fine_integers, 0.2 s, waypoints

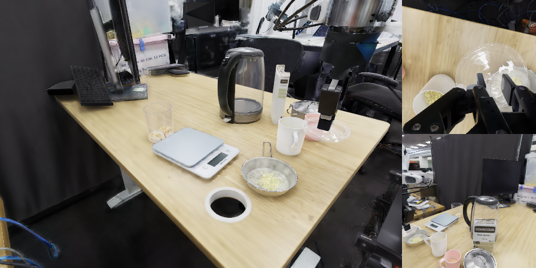R 332 86 149, 2 -3 -100, -19 98 -3, 27. Camera 202 527 344, 66 -57 -49, -67 -74 -3
33169,8556,14862,-3018,31111,-514,2712

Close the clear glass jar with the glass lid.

41766,12162,17254,-3536,31225,-61,1
